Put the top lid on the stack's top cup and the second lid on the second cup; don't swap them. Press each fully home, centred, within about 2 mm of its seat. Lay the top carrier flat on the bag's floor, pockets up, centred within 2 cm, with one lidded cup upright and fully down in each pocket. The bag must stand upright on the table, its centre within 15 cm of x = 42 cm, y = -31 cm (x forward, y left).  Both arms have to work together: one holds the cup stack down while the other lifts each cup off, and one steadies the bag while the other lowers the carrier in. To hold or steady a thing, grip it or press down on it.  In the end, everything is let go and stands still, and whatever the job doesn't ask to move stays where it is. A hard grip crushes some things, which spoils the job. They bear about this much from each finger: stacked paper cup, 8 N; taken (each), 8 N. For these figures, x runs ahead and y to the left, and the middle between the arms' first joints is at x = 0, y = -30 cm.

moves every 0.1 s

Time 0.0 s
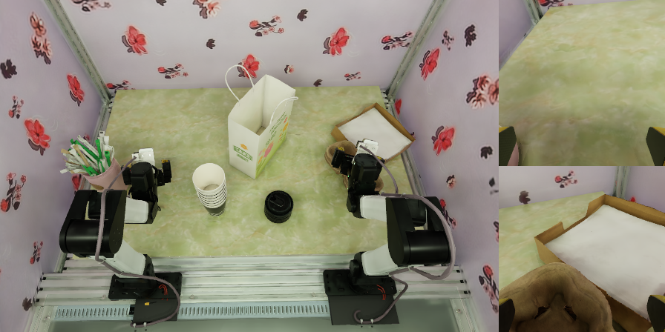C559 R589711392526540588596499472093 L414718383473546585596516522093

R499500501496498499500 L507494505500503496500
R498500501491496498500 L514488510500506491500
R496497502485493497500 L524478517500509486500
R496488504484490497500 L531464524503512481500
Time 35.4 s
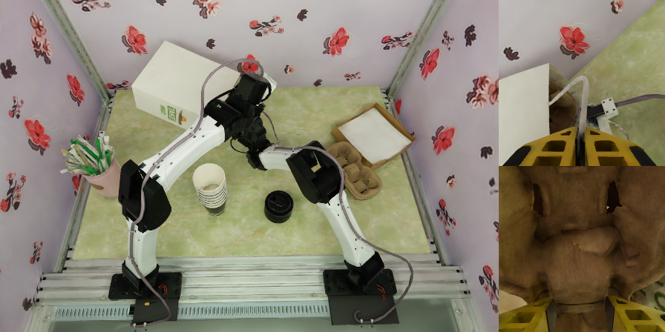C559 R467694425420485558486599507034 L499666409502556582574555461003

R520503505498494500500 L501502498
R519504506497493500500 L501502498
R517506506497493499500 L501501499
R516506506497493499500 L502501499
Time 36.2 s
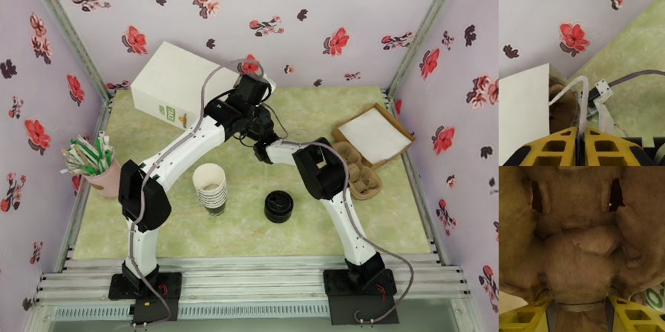C559 R468694425411488543490599505034 L498666409501557582573555460003

R510506508497492497500 L502500500
R509508508497492497500 L502499500
R508509508497492497500 L502499500
R507509509497493497500 L502499500
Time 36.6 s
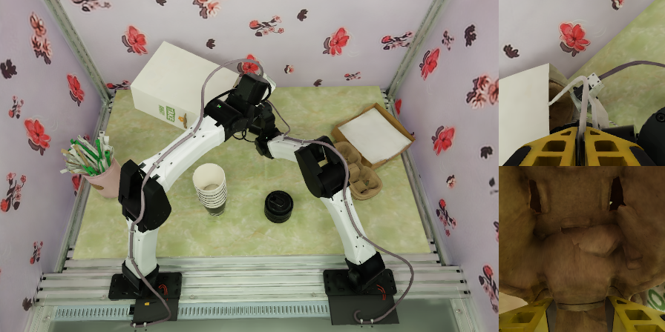C559 R467694426407490535491600504034 L498666409501557582573555461003

R507508510497494498500 L503500500
R507505512498496499500 L503500499
R509502514499499499500 L503500499
R510502513 L503500499
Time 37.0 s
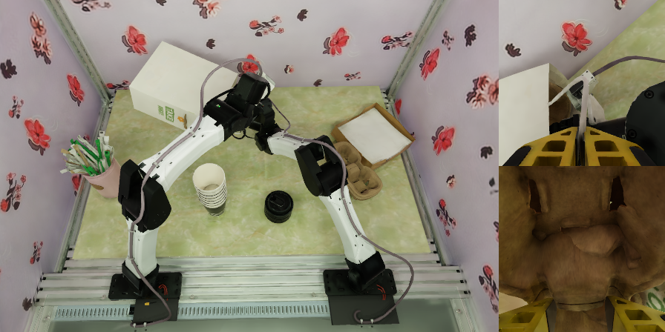C559 R466694427405491529492600505034 L497666409501557582574555461003

R512503513498502500500 L503500499
R513503513498503500500 L502500499
R513503513498503500500 L502500499
R513503513498504500500 L502500499
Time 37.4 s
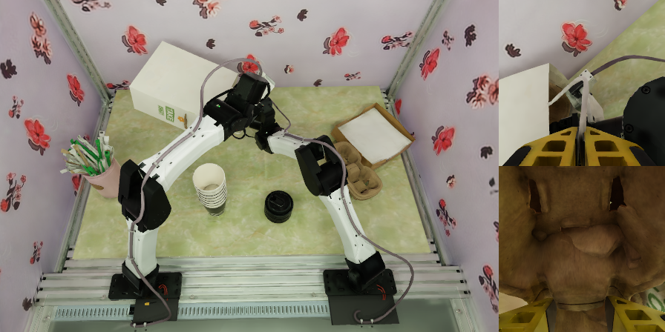C559 R466694427404491528492600505034 L497666409501557582574555461003

R513502512498504500500 L502500499
R510502510498503500500
R509502509498503501500
R506501507
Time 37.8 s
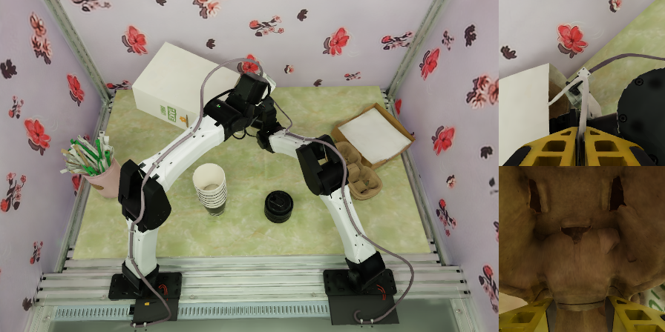C559 R468694429405492529493600504034 L499666409503557582574554459003

R504500504
R502500502 L497499501
L497499501
L497500501
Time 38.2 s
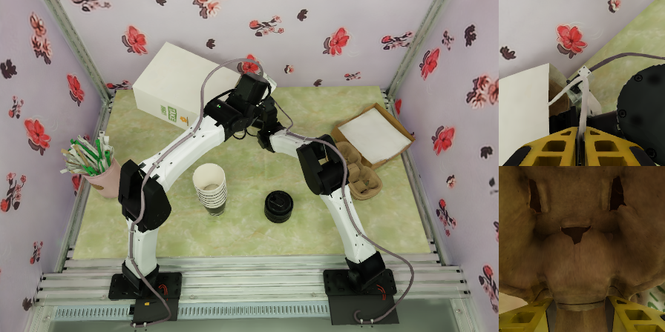C559 R468695429405492530493600502034 L499666409503558582574554459003

L497499501
L497499501
L497500501
L497499501
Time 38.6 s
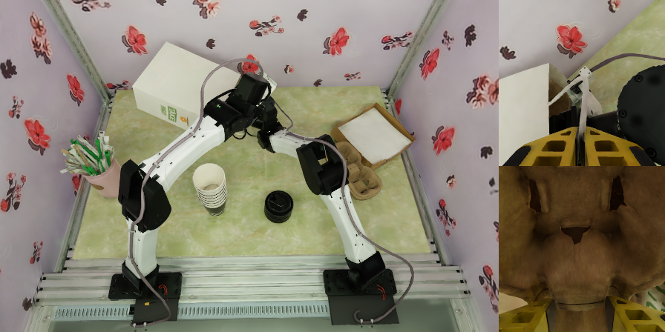C559 R468695429405492530492600502034 L499666409503558582574554459003

L497500501
L497500501
L498500501
L498500500
